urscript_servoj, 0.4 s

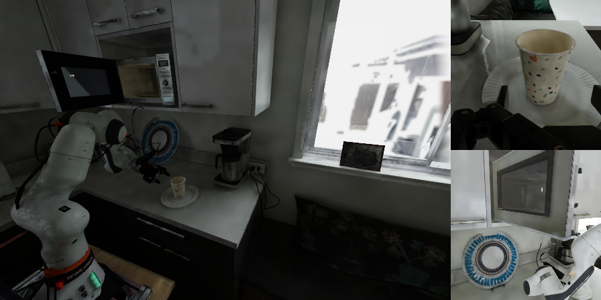R joints 3 33 30 -111 -69 77 -28, 524 25 99, 4 -96 -29, -100 -3 -3, 88. Camera -188 -683 644, 86 36 -36, 38 -92 -2
servoj([0.0454, 0.5714, 0.5197, -1.9319, -1.2066, 1.3470, -0.4939])
rq_move(1)

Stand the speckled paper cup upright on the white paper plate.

servoj([0.0424, 0.5714, 0.5250, -1.9175, -1.1780, 1.3395, -0.5255])
rq_move(0)
